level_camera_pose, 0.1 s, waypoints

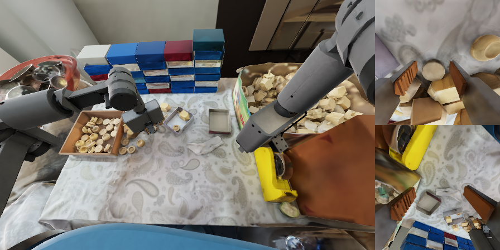R 163 341 137, -1 100 -1, -85 -1 -53, 68. L -189 512 274, 0 100 -1, -87 0 -50, 44. Base. Head 7 60. Camera 541, -5 87 50, 100 5 0
R541585284499600499415499447068 L453628319500600499413500450044 B500500500 E500500

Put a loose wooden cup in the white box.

R541585284499600499416499446068 L452631320500600499413499450045 E500499
